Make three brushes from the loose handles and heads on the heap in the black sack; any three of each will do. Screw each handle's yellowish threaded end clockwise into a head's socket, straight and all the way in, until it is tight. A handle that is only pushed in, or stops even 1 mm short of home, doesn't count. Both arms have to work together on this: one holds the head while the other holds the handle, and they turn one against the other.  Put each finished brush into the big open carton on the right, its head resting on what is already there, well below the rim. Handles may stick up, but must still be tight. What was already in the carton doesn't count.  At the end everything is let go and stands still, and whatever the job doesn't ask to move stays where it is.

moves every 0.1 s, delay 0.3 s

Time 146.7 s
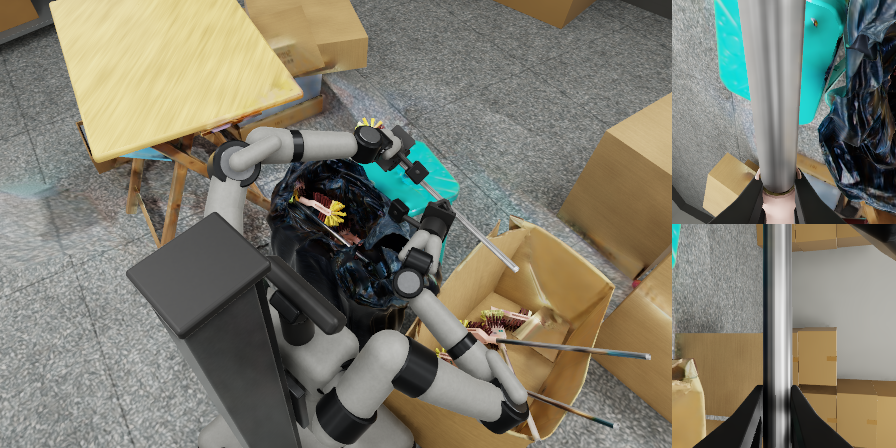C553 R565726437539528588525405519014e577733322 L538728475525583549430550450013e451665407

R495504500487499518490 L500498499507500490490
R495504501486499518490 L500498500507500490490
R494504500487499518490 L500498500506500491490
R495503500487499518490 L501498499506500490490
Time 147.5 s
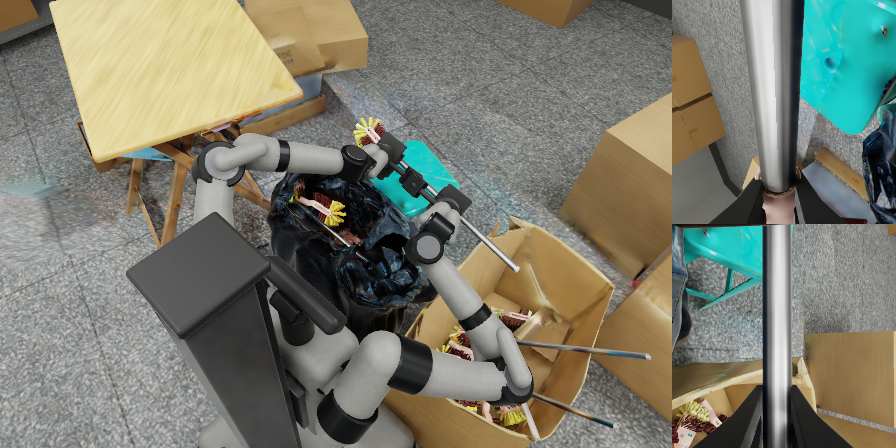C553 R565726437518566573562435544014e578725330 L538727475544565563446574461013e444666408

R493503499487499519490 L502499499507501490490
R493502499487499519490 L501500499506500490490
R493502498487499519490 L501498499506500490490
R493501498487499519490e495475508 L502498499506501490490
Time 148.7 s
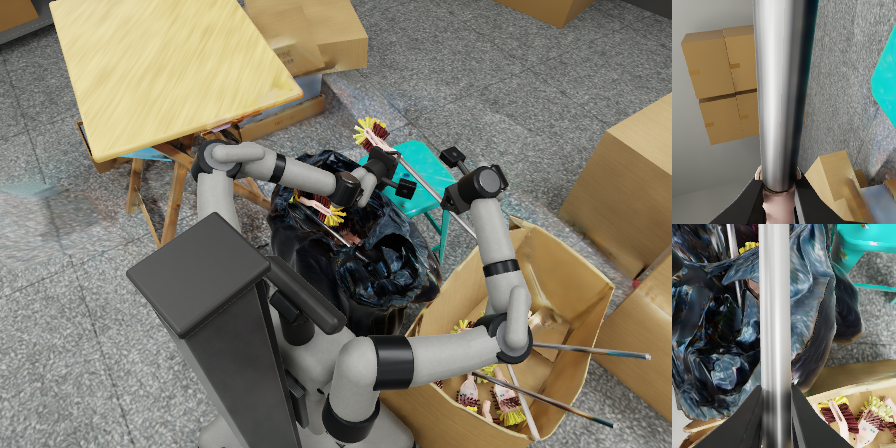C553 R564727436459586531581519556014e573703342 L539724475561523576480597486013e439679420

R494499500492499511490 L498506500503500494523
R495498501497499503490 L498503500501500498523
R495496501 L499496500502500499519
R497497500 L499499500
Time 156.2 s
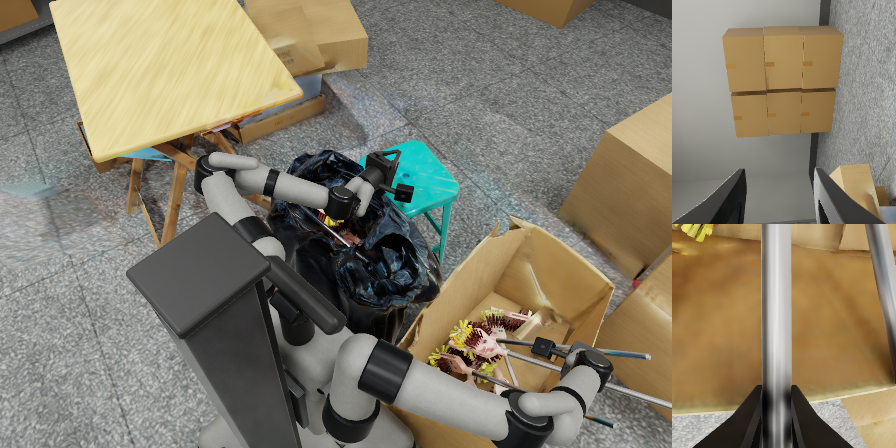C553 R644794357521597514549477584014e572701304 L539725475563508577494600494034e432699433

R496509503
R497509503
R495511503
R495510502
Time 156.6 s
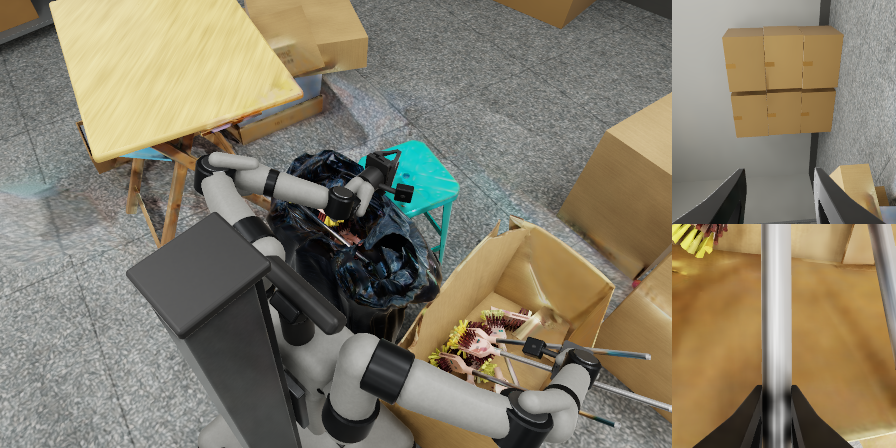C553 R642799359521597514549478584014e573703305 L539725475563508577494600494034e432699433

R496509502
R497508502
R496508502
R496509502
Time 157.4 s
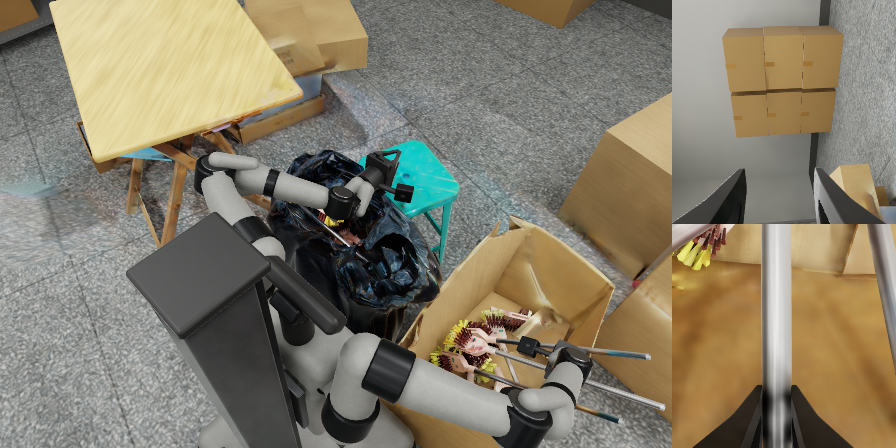C553 R639803361521597514549477584014e573704306 L539725475563508577494600494034e432699433

R500503499
R500503498
R500503498
R500502499
hold
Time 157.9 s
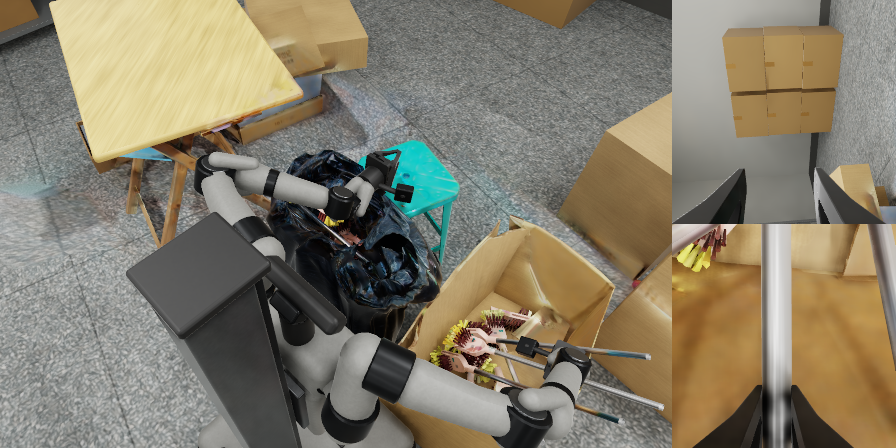C553 R639803362521597514549477584014e573704306 L539725475563508577494600494034e432699433

hold
hold
hold
hold
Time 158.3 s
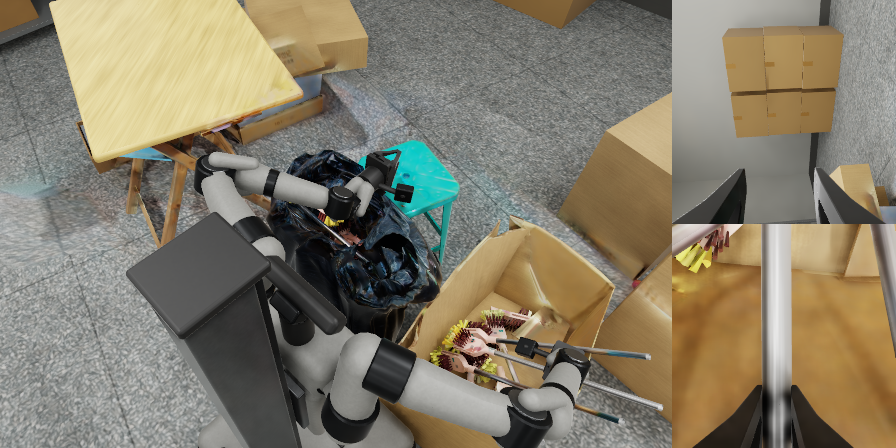C553 R639804361521597514549477584014e574705306 L539725475563508577494600494034e432699433

R500500499500500500514
R500500499500500500507
R500500499500500500505
hold
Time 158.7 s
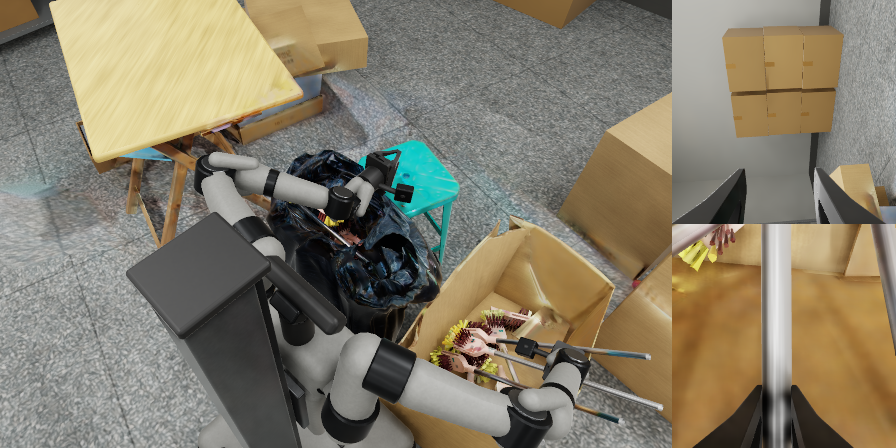C553 R639804361521597514549477584014e574705306 L539725475563508577494600494034e432699433

hold
hold
R496483498
R492465496
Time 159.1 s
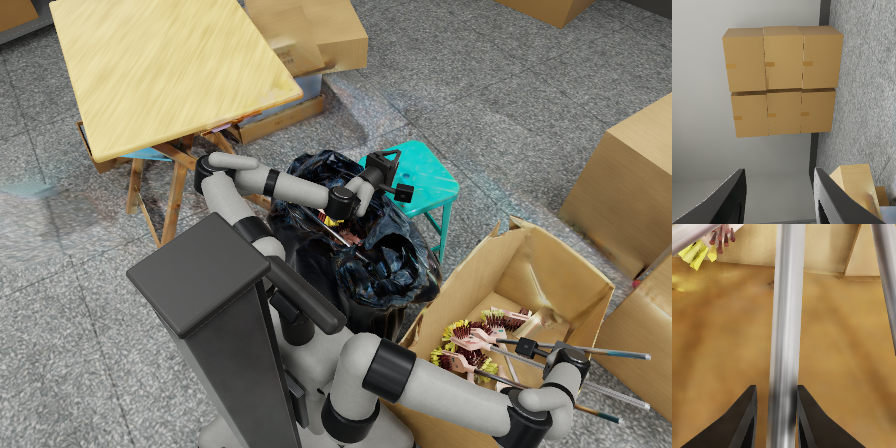C553 R639804361522597514549477584020e573704306 L539725475563508577494600494034e432699433

R495450495
R502444496
R502446498
R500450499
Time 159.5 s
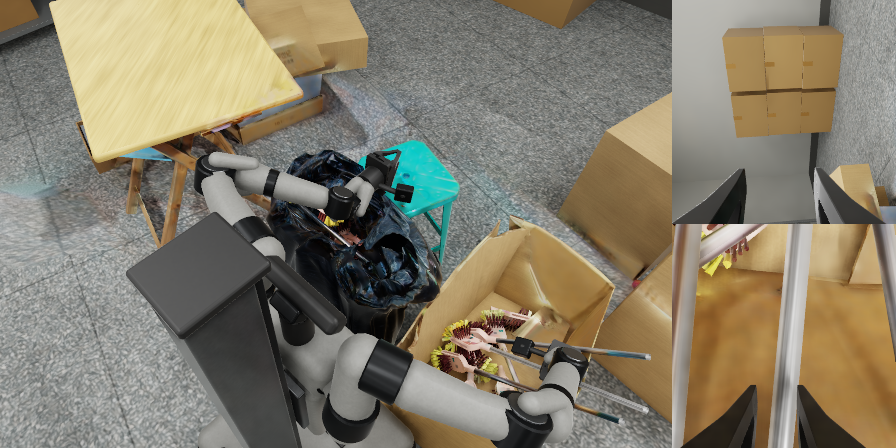C553 R636798360520597513548479585020e571700303 L539725475563508577494600494034e432699433

R500468500
R500486501
R498497502
R498499502
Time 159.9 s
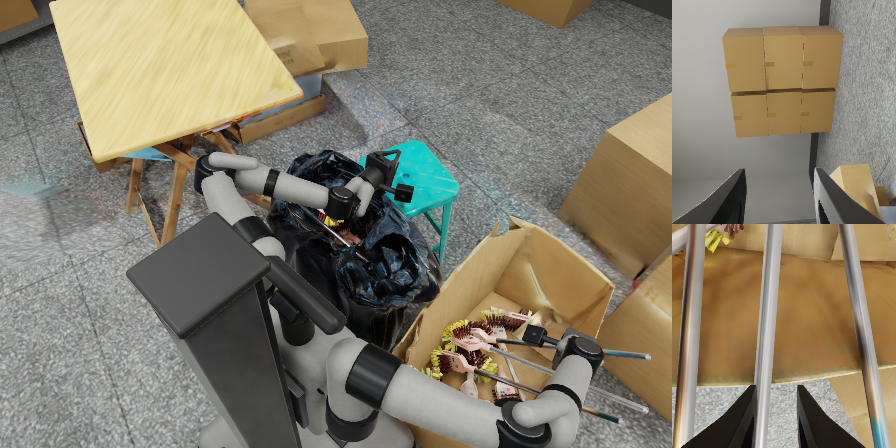C553 R637780359522597513549478584020e567692298 L539725475563508577494600494034e432699433

R497499502
R497499501
R498499501
hold
hold
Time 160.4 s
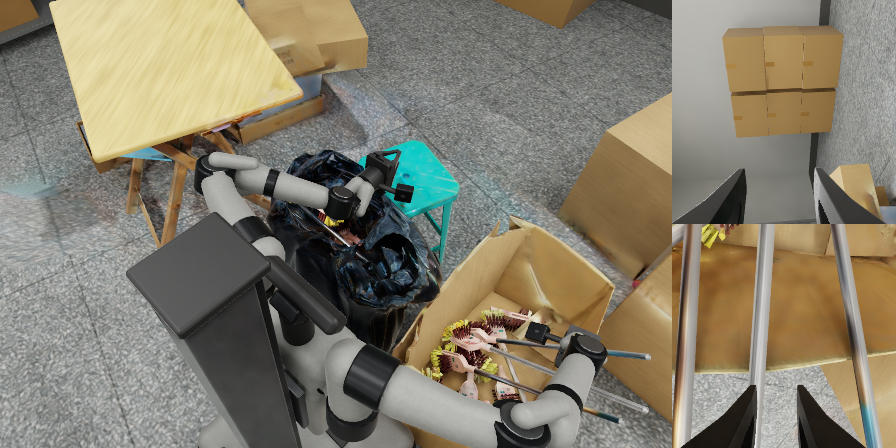C553 R636778359522597513548478585020e566691297 L539725475563508577494600494034e432699433

hold
hold
hold
hold
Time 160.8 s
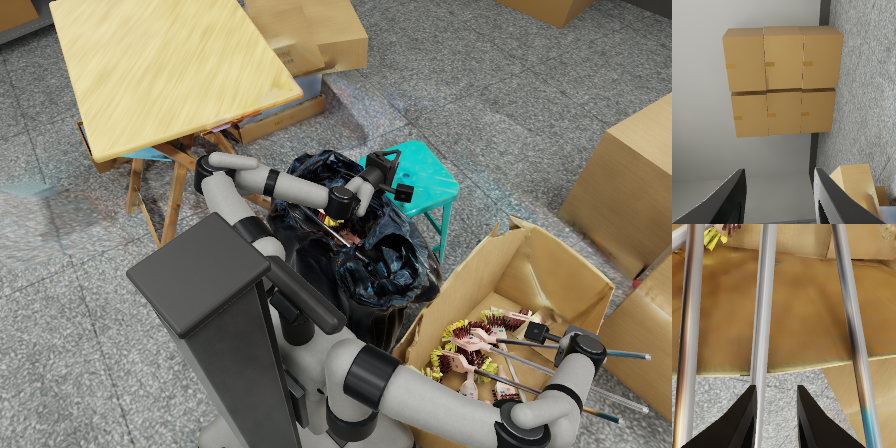C553 R636778359522597513548478585020e566691297 L539725475563508577494600494034e432699433

hold
hold
hold
hold
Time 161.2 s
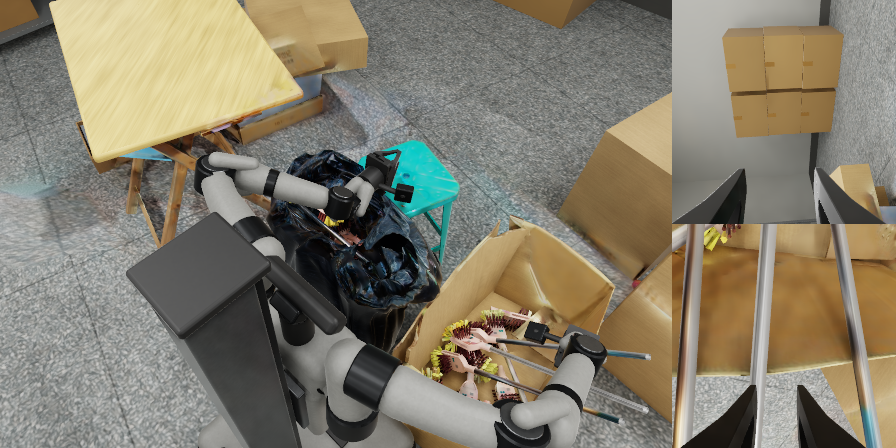C553 R636778359522597513548478585020e566691297 L539725475563508577494600494034e432699433

hold
hold
hold
hold
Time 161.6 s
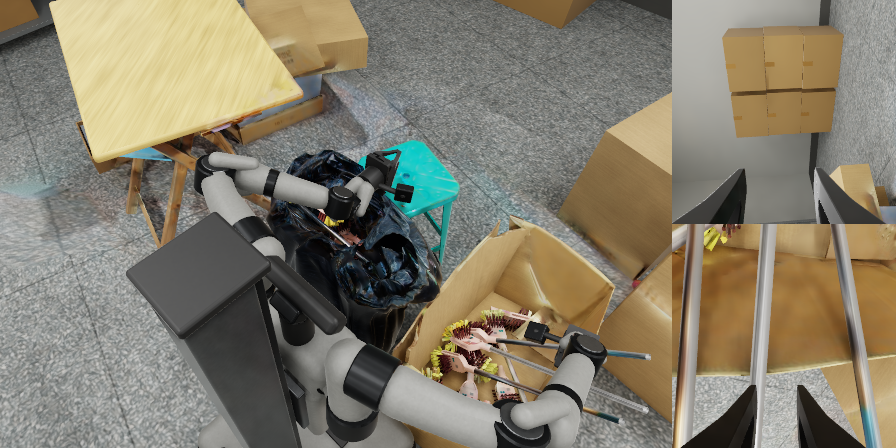C553 R636778359522597513548478585020e566691297 L539725475563508577494600494034e432699433

done
